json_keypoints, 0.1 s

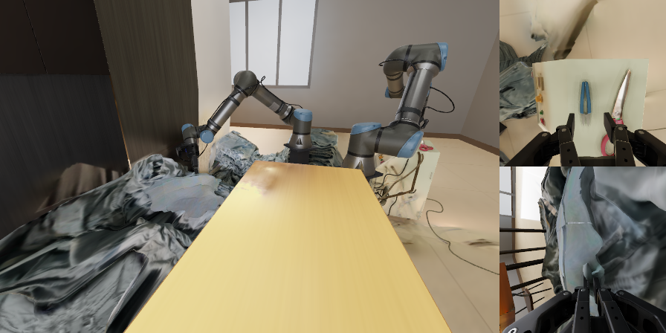R 690 -273 467, 4 71 -71, -3 -71 -71, 10. L -715 35 634, -8 0 -100, -67 74 5, 48. Camera 874 908 975, -37 -85 -38, -91 40 0
{"right": {"points": [685.2, -357.9, 552.1, 690.2, -262.5, 477.9, 689.3, -283.6, 456.8]}, "left": {"points": [-704.7, 35.4, 753.8, -737.4, 60.2, 636.0, -692.2, 9.6, 632.4]}}

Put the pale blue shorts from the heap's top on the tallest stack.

{"right": {"points": [677.4, -357.8, 617.2, 682.3, -265.9, 539.5, 681.7, -280.0, 525.4]}, "left": {"points": [-704.6, 35.4, 753.8, -737.4, 60.1, 636.1, -692.3, 9.7, 632.4]}}
